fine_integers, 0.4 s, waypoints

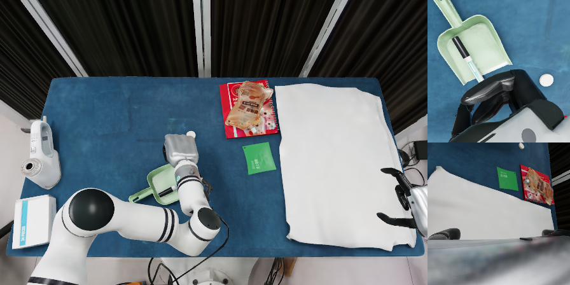R 329 -402 203, 39 63 -68, 85 4 53, 100, tips -30 73 137, -36 156 139, -42 82 97, -58 80 89, -63 82 58. L 449 85 76, -1 0 -100, 100 4 -1, 48, tips 9 88 127, 23 126 146, 29 81 92, 42 78 76, 60 72 74. Camera 190 -3 854, 38 0 -93, 1 -100 0
32888,-40238,20306,-17242,-22016,-12218,10000,-2957,7349,13704,-3574,15606,13922,-4161,8186,9710,-5835,8009,8944,-6282,8187,5770,44894,8526,7629,-21768,-22559,17,4763,871,8771,12710,2327,12566,14627,2888,8146,9202,4158,7753,7590,5997,7203,7416

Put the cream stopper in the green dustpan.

32888,-40238,20306,-17242,-22016,-12218,10000,-2957,7349,13704,-3574,15606,13922,-4161,8186,9710,-5835,8009,8944,-6282,8187,5770,51909,7806,7076,-26706,-16535,3,5407,857,8823,12644,2327,12565,14627,2887,8146,9202,4158,7753,7589,5997,7203,7416
